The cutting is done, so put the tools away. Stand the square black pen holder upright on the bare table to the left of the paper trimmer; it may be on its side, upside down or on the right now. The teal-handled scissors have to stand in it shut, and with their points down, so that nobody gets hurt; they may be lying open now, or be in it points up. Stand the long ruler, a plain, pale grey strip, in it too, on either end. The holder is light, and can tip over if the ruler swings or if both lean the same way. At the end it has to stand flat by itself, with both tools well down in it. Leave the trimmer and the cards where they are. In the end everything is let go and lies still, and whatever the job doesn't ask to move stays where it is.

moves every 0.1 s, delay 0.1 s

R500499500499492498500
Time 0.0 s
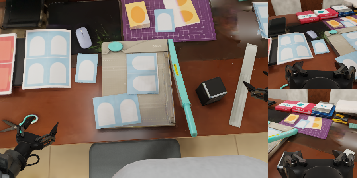C572 R612715337467558574591498542090e621677190 L424715297523558578596499472090e423672152

R500498499498485497500
R505499500498483495500
R505499501498482494500e531466524
R504501501497482494500e529466528
R502503501496482494500
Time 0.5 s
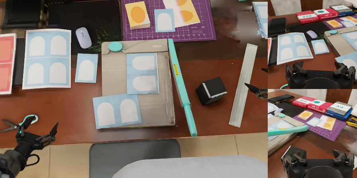C572 R611714336451562562576494565090e631667198 L424715297523558578596499472090e423672152

R501504501497482495500
R501503502498482495500
R501504503498482495500
R500504504497482495500
R500506504497482495500
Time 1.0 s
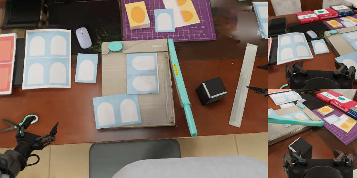C572 R610716336439568541550492586090e641652215 L424715297523558578596499472090e423672152

R500506504497482494500
R501509503497482494500
R501510503497482493500
R505516499495482490500e486434573
R501519498495480491500e481466566
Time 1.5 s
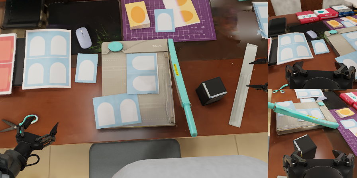C572 R608718338434572520519491598090e643623242 L424715297523558578596499472090e423672152

R496521499495481493500
R495521501496482494500
R493520503497482495500
R495519504497484495500
R495515503497488496500
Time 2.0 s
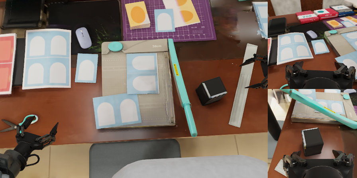C572 R606727338439579496486495599090e634615268 L424715297523558578596499472090e423672152

R496512503498491497500e492511516
R496510502499493498500e496512509
R496508503500495499500
R497507501499495499500
R498507502499494498500
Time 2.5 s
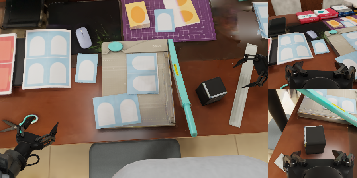C572 R604732339443581486472498596090e629619277 L424715297523558578596499472090e423672152

R497508503499494498500
R497505502500496499500e498508504
R498503501e502506499
R500501500
R501501498
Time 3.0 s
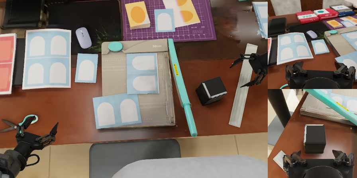C572 R602734340446582482466499594090e627621280 L424715297523558578596499472090e423672152

hold
hold
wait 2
R487503495500501500500
R473507490500502500500
R466508486499502500500
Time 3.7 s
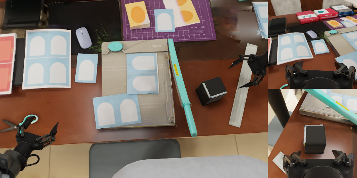C572 R599735339446582483468499595090e628621279 L424715297523558578596499472090e423672152

R472515488
R478522491e503511498
R482528490e502517500
R480528491
R484523491
